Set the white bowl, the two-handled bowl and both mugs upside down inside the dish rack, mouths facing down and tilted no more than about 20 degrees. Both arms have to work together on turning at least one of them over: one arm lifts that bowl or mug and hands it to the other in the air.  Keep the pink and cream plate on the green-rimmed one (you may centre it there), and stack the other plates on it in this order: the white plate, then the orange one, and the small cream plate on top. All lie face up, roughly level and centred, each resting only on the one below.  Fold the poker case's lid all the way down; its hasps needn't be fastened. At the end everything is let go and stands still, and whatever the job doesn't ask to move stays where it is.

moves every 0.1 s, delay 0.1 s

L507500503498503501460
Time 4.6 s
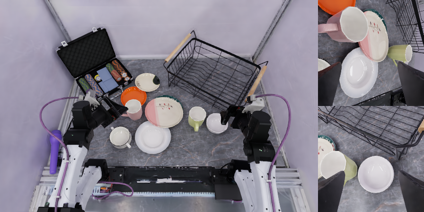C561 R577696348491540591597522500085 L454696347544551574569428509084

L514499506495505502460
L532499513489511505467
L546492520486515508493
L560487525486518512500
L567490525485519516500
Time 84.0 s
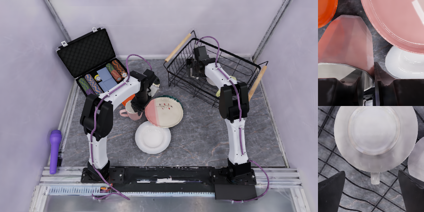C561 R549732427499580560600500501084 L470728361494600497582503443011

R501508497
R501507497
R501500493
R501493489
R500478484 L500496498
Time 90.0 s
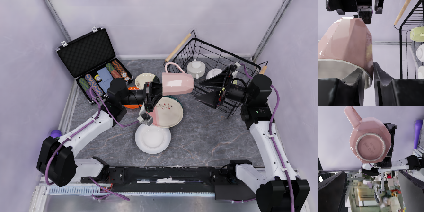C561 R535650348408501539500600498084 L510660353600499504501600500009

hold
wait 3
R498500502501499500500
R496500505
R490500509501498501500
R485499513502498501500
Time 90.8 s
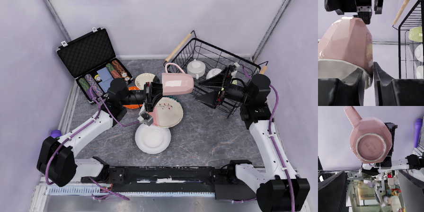C561 R533651348407502537501600496084 L510661353600499504501600499009

R480496514503498501500
R478492514504499501500
R477487513505501502500
R477486512506502502500
R478488512505502502500
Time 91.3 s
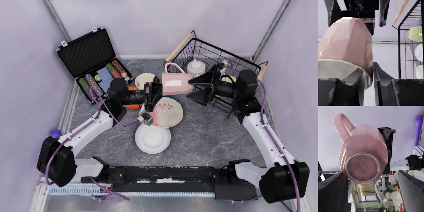C561 R525653352406503534501600495084 L510661353600499504501600499009

R480490513504502502500 L500499498
R485491513503503501500 L500498498
R489492510502503501500 L500498498
R494493507502503501500 L500497498
R498493505502502501500 L500497498
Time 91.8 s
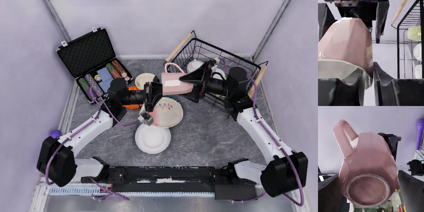C561 R518652355406502534501600496085 L510661353600500505500600498009

R500493504 L500497498
R500493504 L500497498
R500493503 L500497498
R500494503 L500498498
R500495503 L500498499
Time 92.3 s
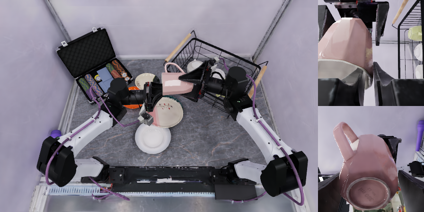C561 R518651355406502535501600497085 L510661353600499505501600499009

R500496502
R500496501
R501497500
R501497499
R501498499
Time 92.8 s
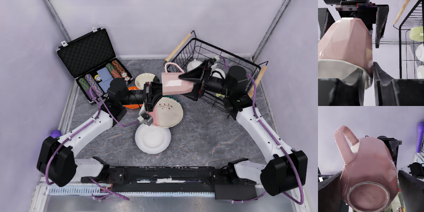C561 R518650356407501536500600497085 L510660353600499504501600500009

R501498499
hold
hold
hold
R500499499501500500460
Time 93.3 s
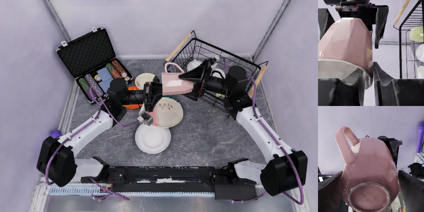C561 R518650356407501536500600498085 L510660353600499504501600500009

R500499499501500500460
R500500499500500500460
R500500499500500500460
R500500499500500500460
hold
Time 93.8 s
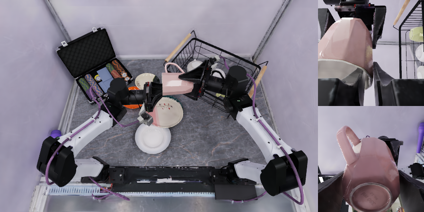C561 R518650356407501536500600498079 L510660353600499504501600500009

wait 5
L500501500500500500531
L500501500500500500531
L500501500499500500528
L501512502495501502500
L502513502495501502500
L502514502495500502500
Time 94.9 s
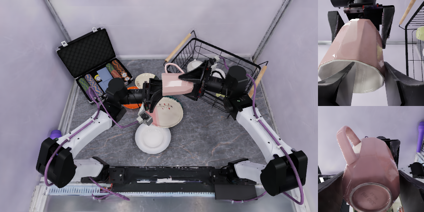C561 R518650356407501536500600497079 L509657352600496504504600505039

L502513503495500502500
L501513503495500502500
L502513502495500502500
L498513502495500502500
L495511501496500502500
R502499499 L483511501497500502500
R503499499 L473512500497500502500
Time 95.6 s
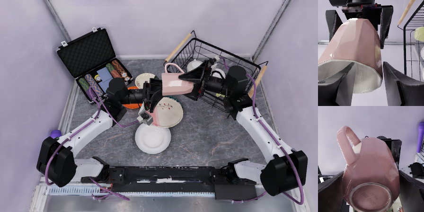C561 R518650356407501536500600497079 L509658353600497503503600502039

R509499507501502499490 L459512506497497502500
R513498514501504498490 L453508509497495501500
R516499537499511493490 L453508524495488500500
R516500556497517489490 L454513539492481500500
R513504574495522483490 L455517555489474500500
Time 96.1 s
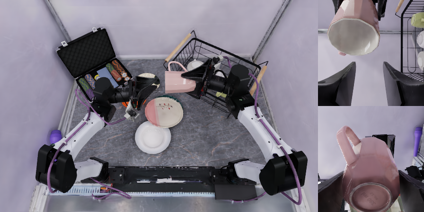C561 R521650363410505543504600497079 L493660360599497514503600500039

R514513584492527478490 L452520567487467500500
R520528582490528472490 L447522576487462499500
R526538577488528468490 L442519579488458499500
R532545564487525464490 L437513579489456500500
R536548554486522462490 L432508577491455500500
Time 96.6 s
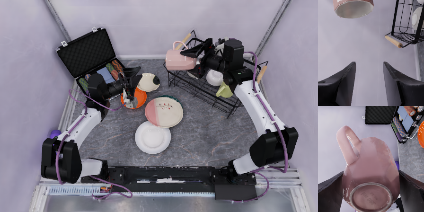C561 R526656393433533567531594484079 L475669385585502553505599487039

R541548541486518460490 L427506574493455501500
R544548531486515459490 L423510571493454501500
R547547518484511458490 L420511568493454503500
R549546510483509458490 L417510564494453504500
R551543500482506458490 L413508559496453505500
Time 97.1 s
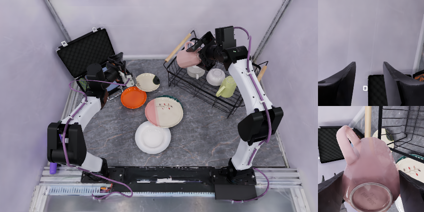C561 R540671408472567569565566463079 L452674411549511587510598482039

R553542493481504458490 L410507555497452506500
R551541486479501460490 L407508549497453508500
R549541483479500462490 L405507545498453509500
R539547482479499470490 L402507537498454511500
R530554482479499476490 L400507532498455512500
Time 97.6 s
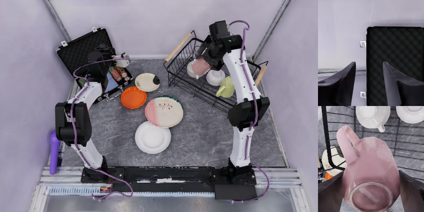C561 R555685409506583555584526452079 L423680432498517599512598483039

R519561486480498484490 L408507526498460511500
R512569489480499488490 L416505523498465511500
R507571492481499491490 L437501516499475508500
R505567497484499493490 L455496513500483507500
R504550499489500495490 L472491505500490505500
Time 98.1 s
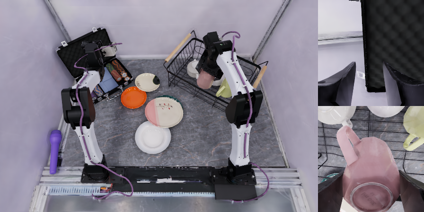C561 R559708405516592537587505451079 L397687443461518590509598484039

R504534499492500496490 L483487502501494504500
R504519497495500496490 L488487499501496503500
R504511496496500497490 L489489498500496503500
R505510494495500497490 L489490498500497503500
R505510492494500496490 L489490499500497503500
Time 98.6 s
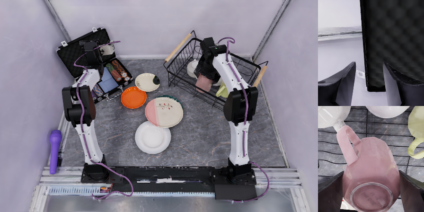C561 R559714407517592535587503451079 L395686444458518589509598484039

R506510491494500496490 L491491499501497503500
R505510491494500496490 L493494499
R505509491494500496490 L497499499
R505507491495500497490
R503504492496500498490
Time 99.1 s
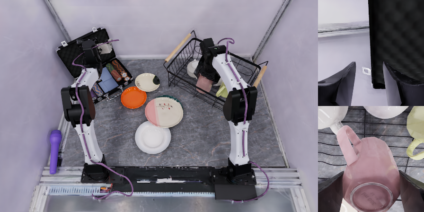C561 R560716406519593532587500450079 L393684443455516588506599485039

R502500495
R501499497
R500499498
hold
hold
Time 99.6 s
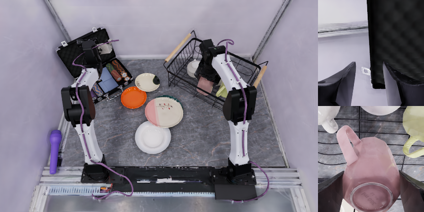C561 R560717405520593530587498450079 L393684443455516588506599485039

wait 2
R499498500
R499497501
R499497501
R499497501
R499497501
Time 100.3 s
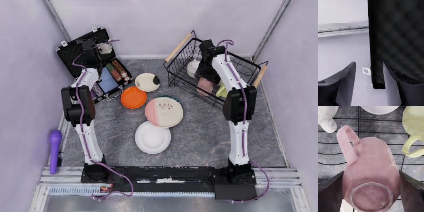C561 R560717405520593530587497450079 L393684443455516588506599485039

R499496501
R499497501
R499497501
R499497501
R500499501 L499501502
R500502502 L498501505
R500507502 L495501511
R500511502 L493500517
R500512503 L490498522
R500509504 L487498523
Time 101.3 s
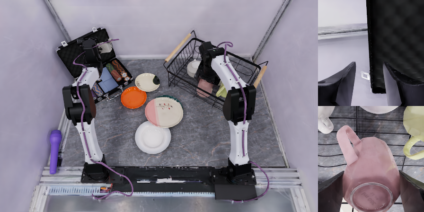C561 R560722404520594527587496451079 L391685448455514588506599487039

R500503506504500501490 L487501522
R500499506504500501490 L489503520497501499500
R500496505504500501490 L493504515496501499500
R500493504503500501490 L496504511496502499500
R501493503 L498503506497502499500
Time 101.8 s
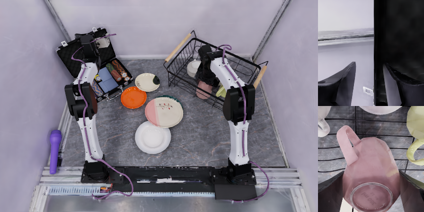C561 R560725404520594528587496451079 L387685455454514588506599487039

R501493503 L499502503497501499500
R501493503
R500493503
R501493503
R500494503
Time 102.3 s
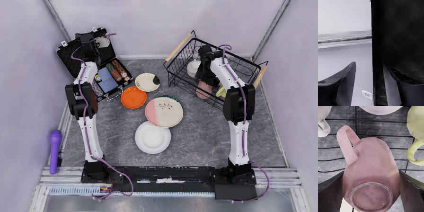C561 R560725404520594529587496451079 L387685456455515588506599486039

R500494502
R499496502
R499498502
hold
hold
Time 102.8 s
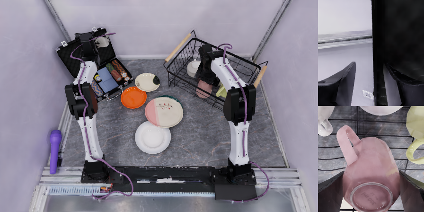C561 R560723405520593530587497451079 L387685456455517588507599484039

hold
hold
L500498500
hold
L500498500
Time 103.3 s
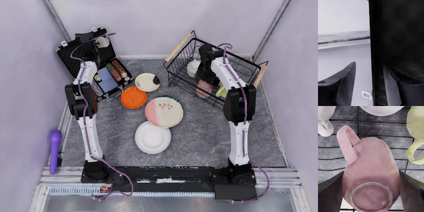C561 R560723405520593530587498451079 L387686456455517588507598484039

hold
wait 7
R500501500500500500514 L500499500501500500460
R500501500500500500507 L500499500501500500460
R500501500500500500507 L500499500501500500474
R501503498 L501493499
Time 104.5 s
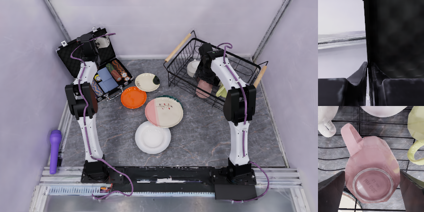C561 R560722406519593532587499451084 L387687456455518587508598484004

R501504496 L501494499
R501504496 L501493499
R501504496 L501494499
R501503496 L501494499
R501503496 L500494499
R499496494 L501494499
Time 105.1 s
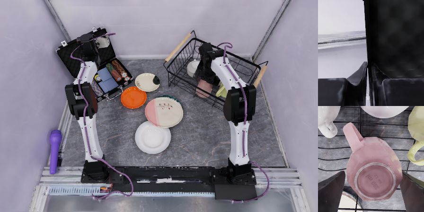C561 R560722406519593532587499451084 L387687456455518587508598484004

R498489491 L501494499
R495475487 L502494497502501502497
R494463483 L504494495502501502497
R491450482 L510494486503502504497
R490444480500501500500 L516494478504502504497
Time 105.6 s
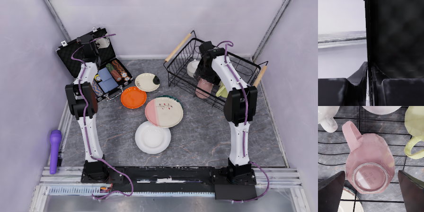C561 R559714404519593533588499452084 L387687455455514588507599488004

R485451469499506502500 L521495469505503506497
R483461457498510504500 L524497464506503506497
R473482440495516509500 L526501461506502506497
R465497430494521514500 L526504461507502505496
R457518424490525519500 L525508462507501505495
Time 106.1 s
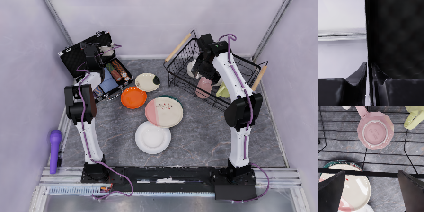C561 R551699389515593533583506445084 L396686443460500592497600499006

R450529431489527523500 L524511462507501505495
R445539440487527525500 L523515463507501505494
R442545444486527527500 L523518464506500505494
R441546447487523528500 L518518470505500504493
R441544447489519529500 L514517475503499502493
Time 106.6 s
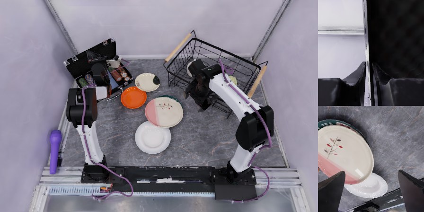C561 R536713361498599516563513424084 L406690431465485593487599511009

R448536460494514526500 L508512483
R454532473497510523500 L504509489
R465523492499508517500 L502508493499497499492
R475519501499506511500 L501507495499497498492
R484510505499505506500 L500507495499497498492
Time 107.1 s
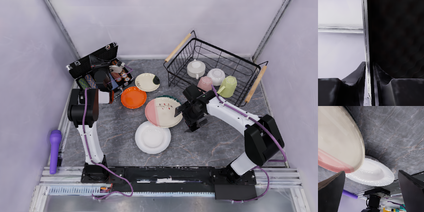C561 R523725348477596513551523417084 L408691427467482593485598514009

R489508503498503503500 L500507496499497498492
R494509499496502501500 L500507496499497498492
R496510496495501500500 L500507496499497498492
R498511495495501499500 L500507496499497498492
R498511495495501499500 L500507496499497498492
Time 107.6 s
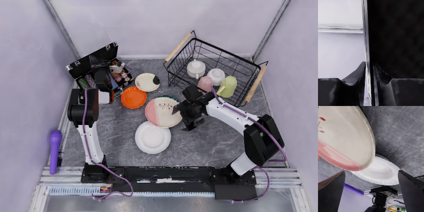C561 R521724350474595517549528417084 L408691427467482593485598514009

R499511495495501499500 L500507496499497498492
R500511496495501499500 L500507496499497498492
R501508497497500499500 L500507496499497498492
R501504498 L500507496499497498492
R501500499 L500507496499497498492
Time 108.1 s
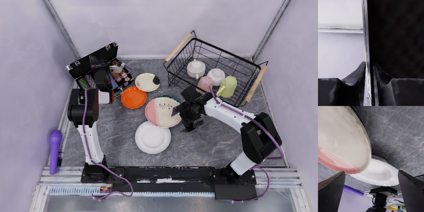C561 R521727349474596513548524416084 L408691427467482593485598514009

L500507496499497498492
L500507496499497498492
L500507496499497498492
L500507496499497498492
L500507496499497498492
L500507496499497498492
L500507496499497498492
L500507496499497498492
L500507496499497498492
R500499501500500500460 L500507496499497498534
R500499501500500500460 L500507496498497498534
R500499501500500500460 L501507497495498495529
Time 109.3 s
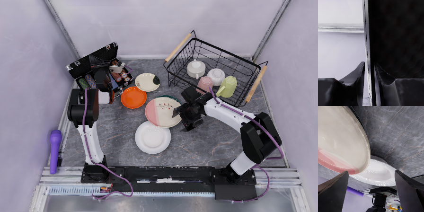C561 R521727348475596512548524416047 L407690426465480591485598516039

R500499500500500500478 L503512500489500493500
R499500501500500500483 L505511502482502489500
R499500501500500500492 L505508503478503485500
R496505503 L506512503473503482500
R494510504501500500500 L507519504470503481500
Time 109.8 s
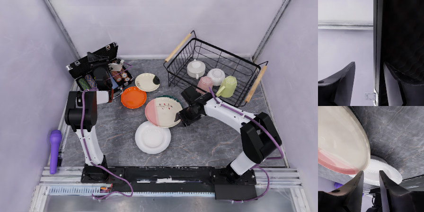C561 R521727348475596512548524416025 L408688425463494593494600504042

R491517506 L508525505470502480500
R489523507 L510530502469502479500
R491526505500501500500 L513538496472503481500
R493525505 L515545490474503483500
R495518504 L518550484481504488500
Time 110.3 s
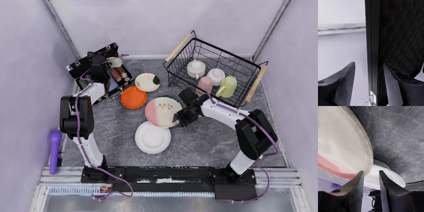C561 R518732349474596513549524416025 L409692425465524590513597479042

R495514505 L521549482487504491500
R496510503 L522549479492505494500
R498509501 L522555478494505495500
R499508500 L520559480495505496500
R500508500 L518563482494505497500
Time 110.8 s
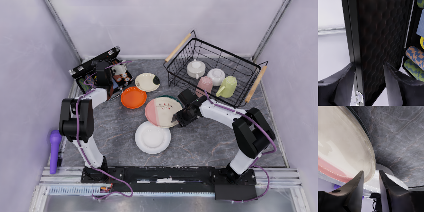C561 R517734351473595514549526417025 L415700419468525591516597479042

R500508500 L516567483492505498500
R500508499 L514570485491505499500
R500508499 L512572487489504499500
R500505499 L510574488488504500500
R500502501 L509576489485505500500
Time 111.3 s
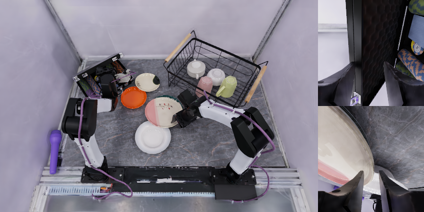C561 R517735350473595513548525416025 L419706414469515594515598489042

L508580489483505500500
L508580486481505500500
L510580482479505499500
L510578475478505499500
L510572471477504499500
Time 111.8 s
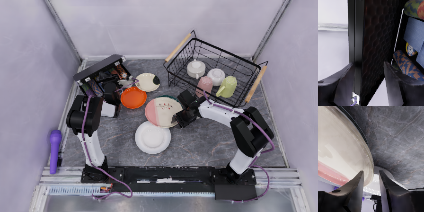C561 R517736350474596513548525416025 L422713410471510595512599493042

L507562470480503499500
L504548471484501498500
L503533478489500498500
L502522484492499498500
L503514491495500498500
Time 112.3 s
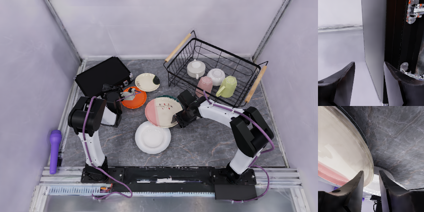C561 R517736350474596513548525416025 L424726400473524593511597478042

L502510495496500497500
L501509497497500497500
L501508497497500497500
L501509497497500497500
L501509497496500498500
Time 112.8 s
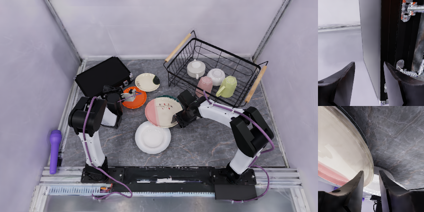C561 R517736350474596513548525416025 L424727399473524593512597479042

L501509498496500498500
L501508498496500499500
L501507498496500499500
L501506499
L501503500
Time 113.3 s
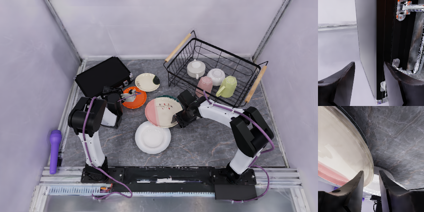C561 R517736350474596513548525416025 L424728398473527592514596476042

hold
hold
L501498501
L501498501
L500498501
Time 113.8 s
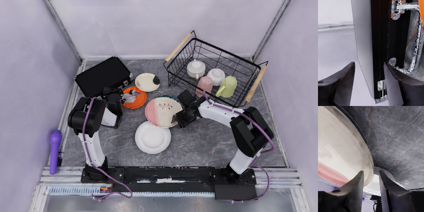C561 R517736351474596513548525416025 L424729398473529592514596474042

L500498501
L500498501
L500498501
L500498501
L500498501
L500498501
L500498501
L500498501
L500498501
L500492501501500500488
L500486501501500500488
L499476499500501499491
L499471497497502498500
L498479490490506493500
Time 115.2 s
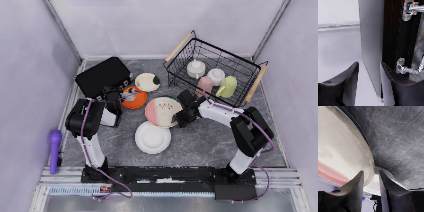C561 R517736351474596513548525416025 L424721398474525593514596478030

L497493485483510488500
L497515479475513481500
L498534474468515476500
L506546472464515471500
L512549470463515467500
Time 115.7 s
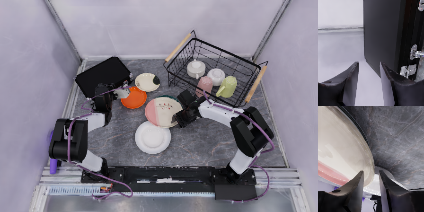C561 R517736351474596513548525416025 L421715392490543590529588461030

L518545467464513464500
L521542463465510462500
L525536460466508461500
L528531458466506461500
L531527456466504461500
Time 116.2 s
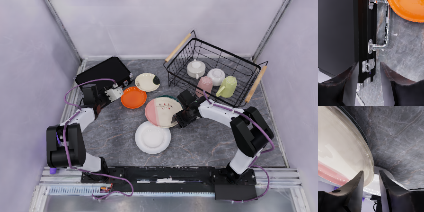C561 R517736351474596513548525416025 L424725384517567573550558436030

L532525455466502461500
L534526452464501461500
L535525449462499460500
L536519449461498461500
L537513449461497462500
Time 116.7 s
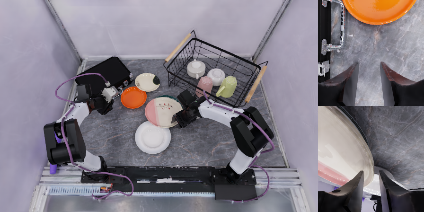C561 R517736351474596513548525416025 L432731371547574547565507424030

L538507449461496463500
L538504448460495463500
L538499447459494464500
L538496448458493465500
L537491448457492467500
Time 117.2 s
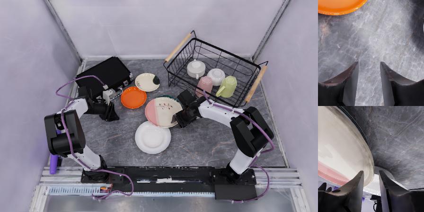C561 R517736351474596513548525416025 L442734359568569525564461433030

L537487450456492468500
L536483451455492470500
L536481451453492471500
L534482454455492474500
L534484456456493476500
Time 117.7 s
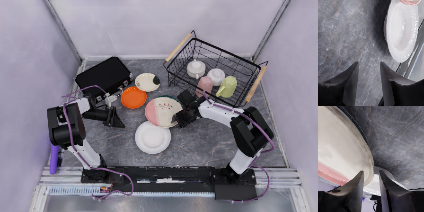C561 R517736351474596513548525416025 L452733344584554503551421466030

L530492462463494480500
L527501467469495483500
L521503475477495487500
L517504484483496490500
L512499489488496491500
